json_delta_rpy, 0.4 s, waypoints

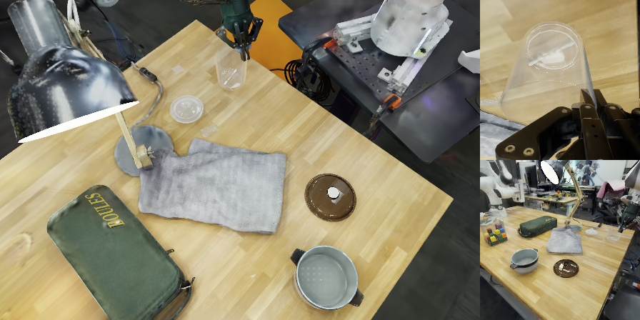R 368 -203 85, 8 46 -88, -99 17 0, 6. Camera 768 338 786, -26 -37 -89, -82 58 0

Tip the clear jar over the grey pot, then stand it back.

{"arm": {"position": {"x": 6.3, "y": 5.6, "z": 72.2}, "rotation": {"roll": -1.7, "pitch": 3.2, "yaw": 8.3}, "grip": 0.00}}
